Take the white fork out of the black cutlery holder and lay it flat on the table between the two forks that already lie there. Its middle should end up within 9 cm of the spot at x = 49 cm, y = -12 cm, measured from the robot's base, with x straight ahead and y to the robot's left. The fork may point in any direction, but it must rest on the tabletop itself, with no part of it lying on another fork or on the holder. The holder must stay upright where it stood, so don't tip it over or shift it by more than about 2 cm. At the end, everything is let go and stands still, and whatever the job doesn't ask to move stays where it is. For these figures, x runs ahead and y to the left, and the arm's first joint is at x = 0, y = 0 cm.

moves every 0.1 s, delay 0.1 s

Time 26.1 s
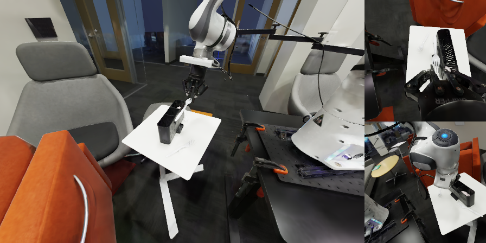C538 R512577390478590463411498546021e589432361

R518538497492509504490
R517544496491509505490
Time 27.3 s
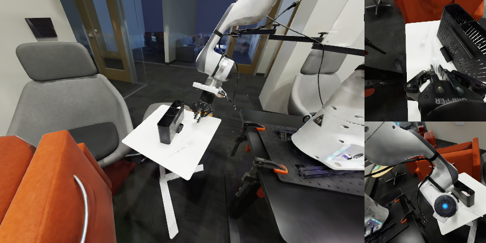C538 R520606388461578451421500562021e586452384

R502516501
R502513501
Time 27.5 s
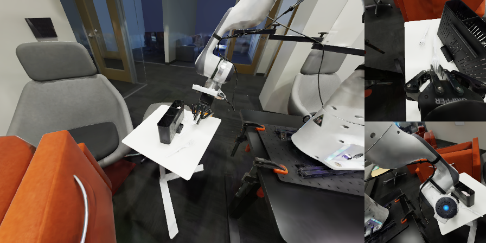C538 R520609388461578450421500562021e585454386

R503512502
R503513502
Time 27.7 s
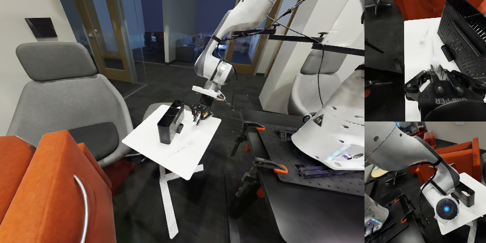C538 R520610388461578450421500562021e585455386

R503514501
R503514501
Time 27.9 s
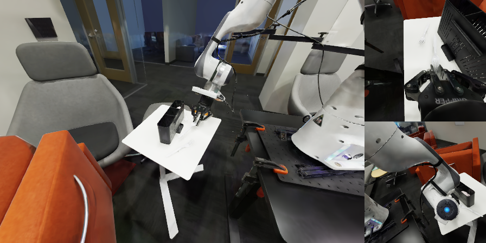C538 R520611388461578451421500562021e585456387

R503512501
R503509501
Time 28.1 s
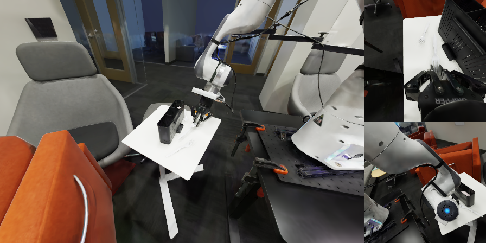C538 R520613388461578451421500562021e584457387

R503506502
R503504502
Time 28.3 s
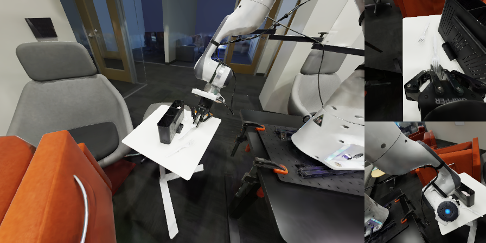C538 R520614388461578450421500562021e584458388

R504503501
R503503500
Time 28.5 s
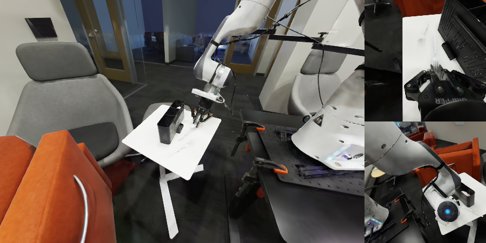C538 R520614389461578451421500562021e584458388

R503502499
R503501499
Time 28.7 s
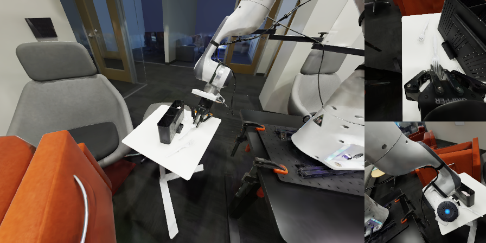C538 R520614389461578452422500562021e584458388

R502500498
R502499499
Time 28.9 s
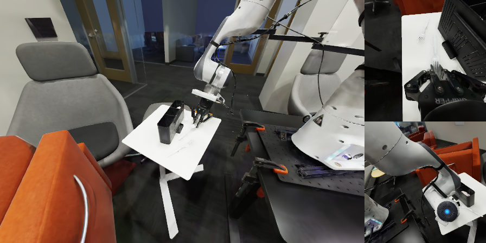C538 R520615389461579452422500562021e584459388

R502499499
R502499499
R502499499
R501499499
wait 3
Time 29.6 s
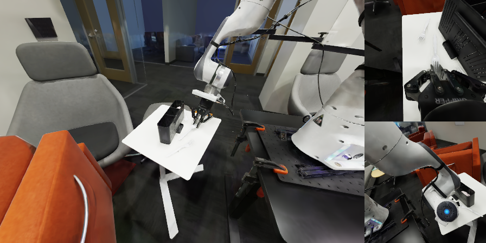C538 R521615389462579452422500562021e584459388

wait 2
R501498500500500500518
R501498500500500500518
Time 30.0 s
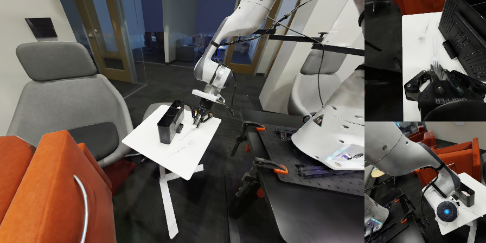C538 R521615389462579452422500562021e584459388

R501498500500500500518
R500498500500500500510
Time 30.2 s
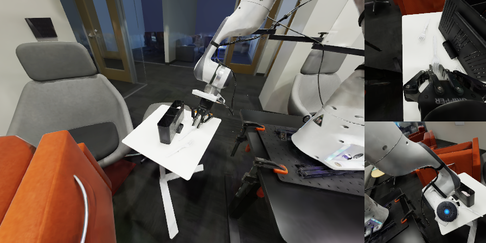C538 R521615389462579452422500562033e584459388

hold
hold
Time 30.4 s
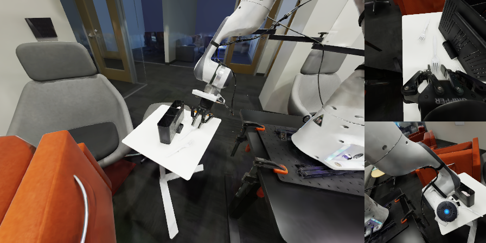C538 R521615389462579452422500562039e584458388

hold
hold
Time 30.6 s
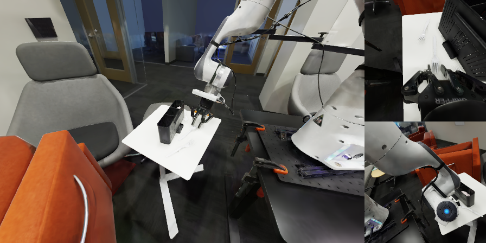C538 R521615389462579452421500562039e584458388

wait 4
R502488502499500500506
R503476504499500500506
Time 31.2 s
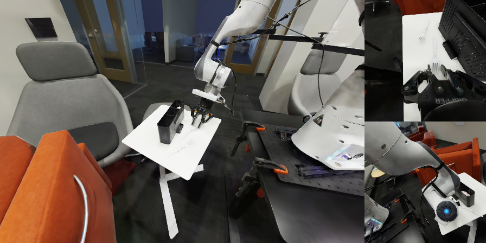C538 R521614389462579452421500562039e584458388

R506459507499500500540
R509446508499500500540
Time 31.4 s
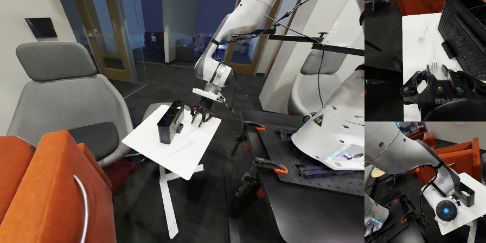C538 R521612390461579452421499562046e585456387

R513440509498501499540
R517439509498500498532
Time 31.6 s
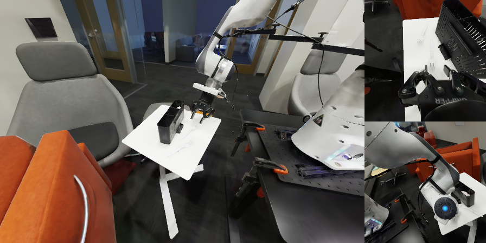C538 R520605392460579453422497562061e587451384

R518446507498500497524
R517454505498499497515
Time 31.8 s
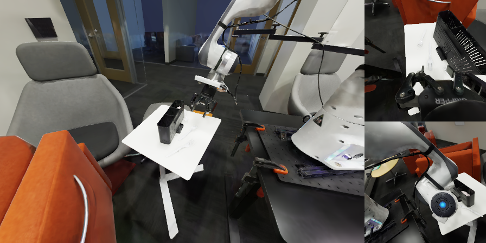C538 R522597394459579454422496563078e590445380

R513471501497499497507
R510484498497499497500
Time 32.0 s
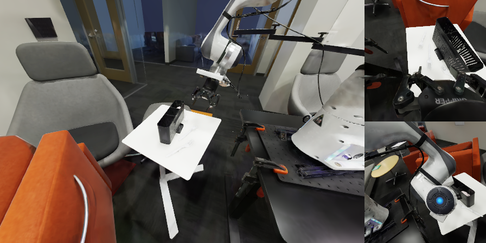C538 R523590395459579454422496563089e592440376

R508494497497500497500
R506499497497500497500
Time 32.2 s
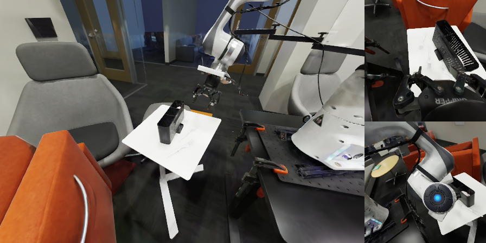C538 R524587396459579454422496562089e594438374

R505500498497500497500
R504500499497499497500
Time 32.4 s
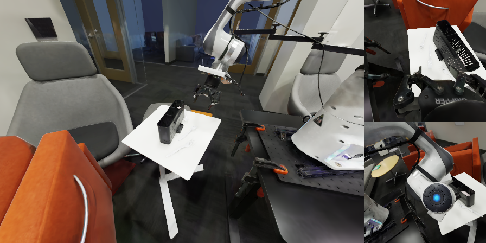C538 R525587395460579454422497563089e594438374

R503499499498499498500
hold
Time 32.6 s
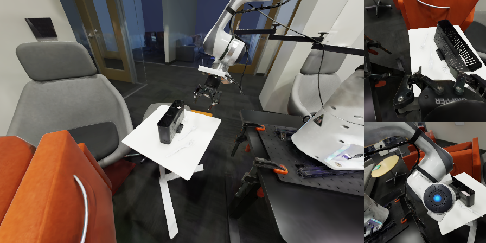C538 R526587394461579452422499562089e594438374

R498499502
R497499502
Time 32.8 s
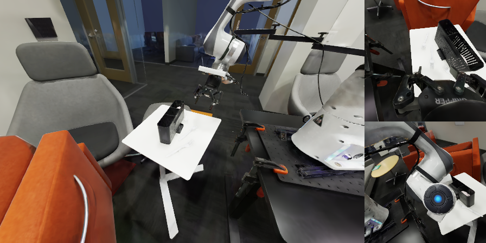C538 R526587394462579452422500562089e594438374

R497499502
R497500501
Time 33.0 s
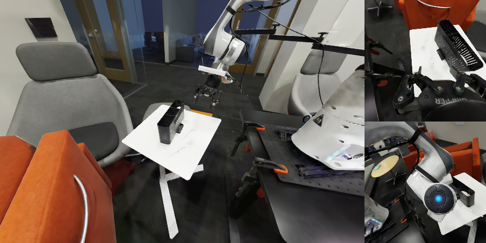C538 R526587395462579452422500562089e594438374

R498501500
hold
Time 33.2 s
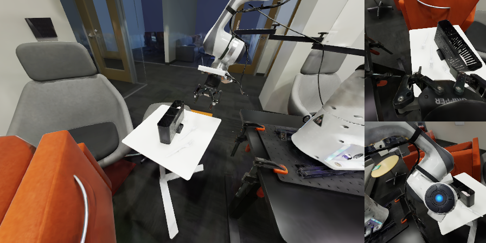C538 R526587395462579452422500562089e594438374

hold
hold
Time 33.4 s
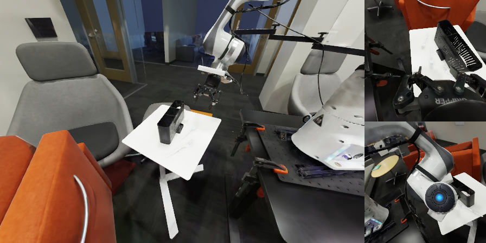C538 R525587395462579452421500562089e594438374

hold
hold
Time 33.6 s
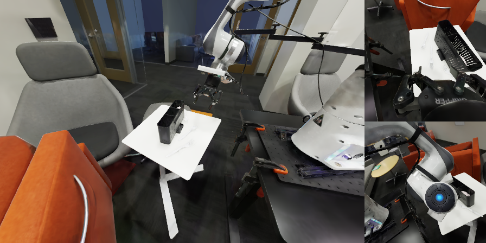C538 R525587395462579452421500562089e594438374

hold
hold
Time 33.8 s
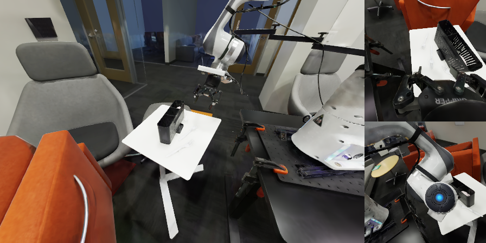C538 R526587395462579452421500562089e594438374

hold
hold
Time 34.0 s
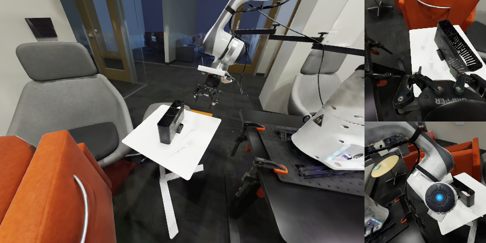C538 R526587395462579452421500562089e594438374

hold
hold
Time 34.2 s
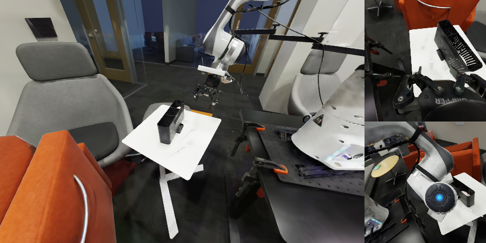C538 R526587395462579452421500562089e594438374

hold
hold
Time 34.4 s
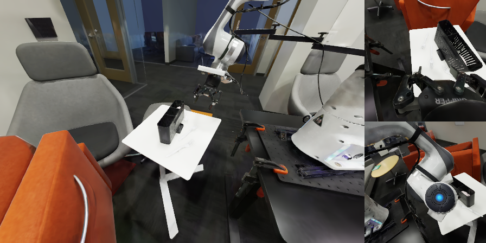C538 R526587395462579452421500562089e594438374

hold
hold
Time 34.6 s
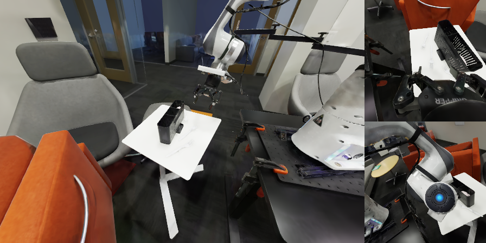C538 R526587395462579452421500562089e594438374

done
